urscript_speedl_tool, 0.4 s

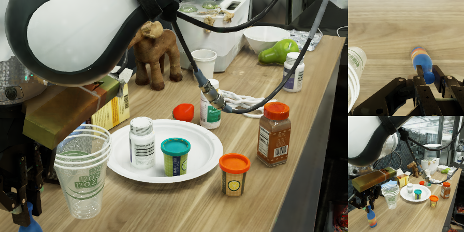R -183 402 508, 0 100 0, -39 0 -92, 15. Camera 504, 0 47 88, 100 0 0

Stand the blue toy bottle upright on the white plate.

speedl(in_tool([0.000, 0.000, -0.058, 0.00, -0.01, 0.00]), a=5)
rq_move(255)
